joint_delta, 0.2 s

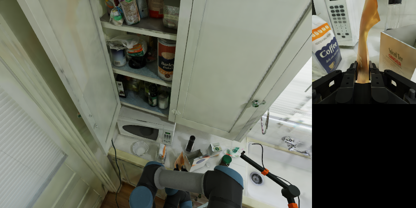R joints -314 -39 156 -161 -30 -137, 333 160 83, 34 88 -35, 92 -38 -7, 18. Camera -5 -200 1322, 25 60 -76, 93 -37 1

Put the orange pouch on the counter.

R505512502480504507537
